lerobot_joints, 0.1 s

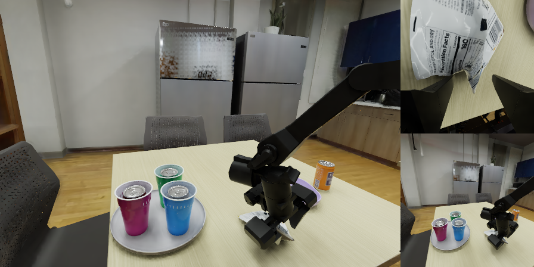R joints 23 114 63 -46 21 18, 301 58 33, 4 -37 -93, 9 -92 37, 58. Camera 19 425 393, 88 -39 -26, -40 -92 3
{"j1.pos": 22.5, "j2.pos": 113.7, "j3.pos": 62.8, "j4.pos": -45.6, "j5.pos": 20.9, "j6.pos": 18.4, "grip.pos": 68}

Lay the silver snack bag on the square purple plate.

{"j1.pos": 22.4, "j2.pos": 114.1, "j3.pos": 62.3, "j4.pos": -44.6, "j5.pos": 20.9, "j6.pos": 18.4, "grip.pos": 69}
